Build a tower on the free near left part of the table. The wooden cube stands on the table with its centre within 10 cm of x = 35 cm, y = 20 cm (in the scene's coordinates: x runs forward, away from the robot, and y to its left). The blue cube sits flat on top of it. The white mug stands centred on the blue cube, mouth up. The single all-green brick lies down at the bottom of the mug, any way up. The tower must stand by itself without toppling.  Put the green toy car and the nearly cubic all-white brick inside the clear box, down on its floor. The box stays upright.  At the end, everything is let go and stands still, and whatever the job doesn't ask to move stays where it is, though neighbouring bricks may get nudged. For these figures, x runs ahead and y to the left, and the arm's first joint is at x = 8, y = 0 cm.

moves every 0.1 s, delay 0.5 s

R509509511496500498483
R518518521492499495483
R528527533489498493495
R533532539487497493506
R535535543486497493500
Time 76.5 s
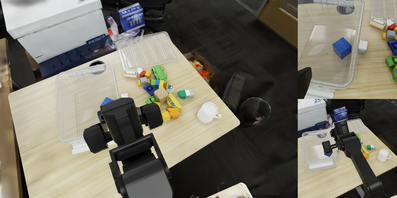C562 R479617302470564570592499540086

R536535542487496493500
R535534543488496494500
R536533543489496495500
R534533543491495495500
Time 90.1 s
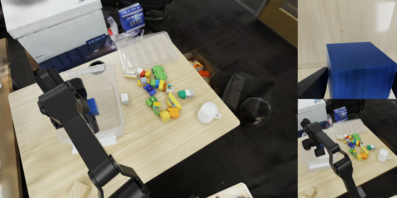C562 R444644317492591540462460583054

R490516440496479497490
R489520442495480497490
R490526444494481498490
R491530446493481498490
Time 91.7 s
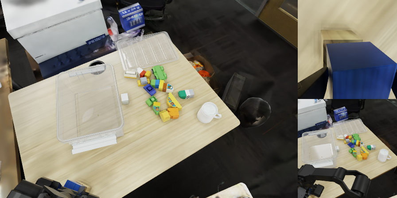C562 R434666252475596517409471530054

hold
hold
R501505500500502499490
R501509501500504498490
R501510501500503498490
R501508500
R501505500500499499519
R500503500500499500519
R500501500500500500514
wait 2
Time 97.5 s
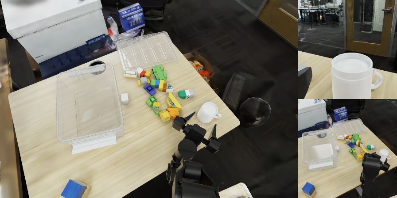C562 R556662317559506580580499441086

R511506514
R509504511502500499500
R505502506501500500475
R502501503500500500475
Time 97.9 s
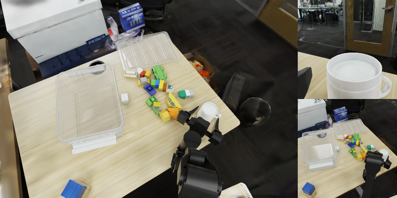C562 R562667326559506580580500441086

R501500501500500500488
hold
hold
hold
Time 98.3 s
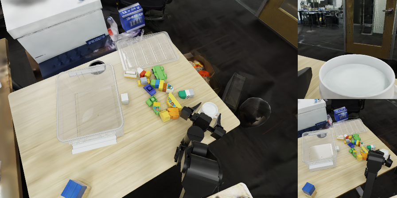C562 R566670332559503580580499441079

R500484500500500500507
R500468499
R491464494501498506500
R482468489503495512500
R468477483504491522500
R459482479505489529500
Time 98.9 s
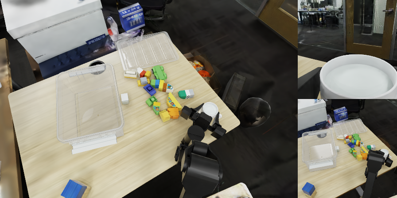C562 R567669332559503580580499441064

R453488476504489533500
R451491475504489534500
R450494474502490535500
R450496473501490535500
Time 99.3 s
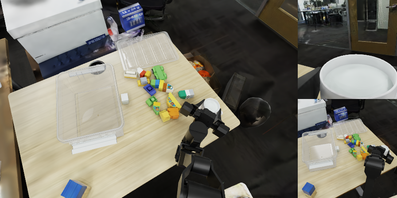C562 R562656329556508583582510444065

R449496473499490535500
R447497472498489535500
R446497471497489536500
R445498470496489536500
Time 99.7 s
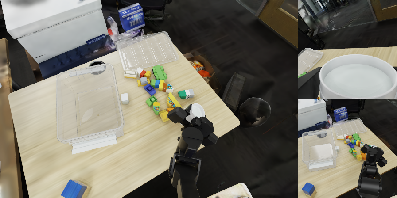C562 R543651320536525590575549456065

R444496469494489536500
R444496468493489535500
R443495468491489534500
R444495469490489533500
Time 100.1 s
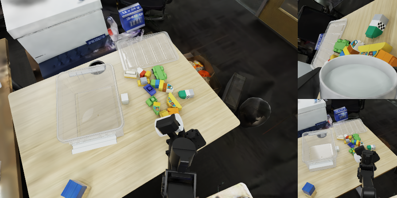C562 R522649308509539592548579462065

R443495468489489533500
R441496467488489533500
R440496466485489532500
R441496467484489531500
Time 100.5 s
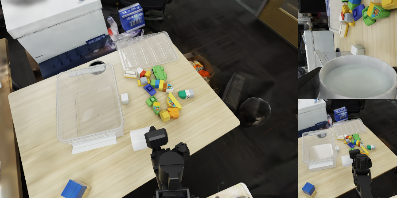C562 R500647296477544587511590458065

R441495467482489531500
R442496466481489531500
R447498468480491529500
R450500470480492526500
